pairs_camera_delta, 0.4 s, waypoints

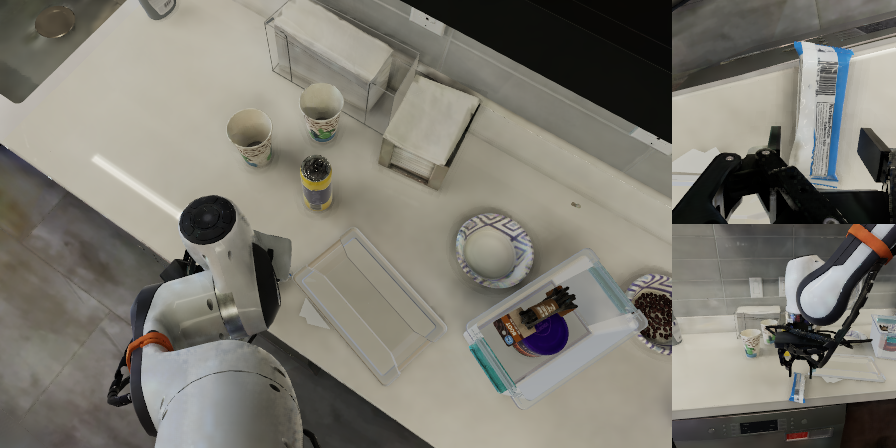R -153 112 917, 1 35 94, -65 -71 27, 62. Camera 959, 1 -33 -94

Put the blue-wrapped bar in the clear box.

position x=-1 y=+9 z=+43 rotation rx=+0.8 ry=-0.4 rz=+0.1 grip=+1
